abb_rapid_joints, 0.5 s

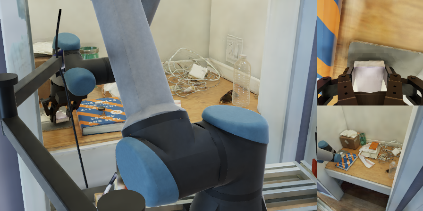R joints -168 -52 104 -164 -88 175, 647 280 29, 36 12 -92, -30 95 0, 41. Camera -536 307 501, 89 -28 -36, -29 -96 0
MoveAbsJ [-168.4,-52.0,103.8,-164.3,-87.6,174.8], vmax, fine, tool0;
g_MoveTo 41.2;

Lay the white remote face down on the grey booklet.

MoveAbsJ [-168.0,-51.4,98.5,-151.9,-88.5,174.9], vmax, fine, tool0;
g_MoveTo 59.2;
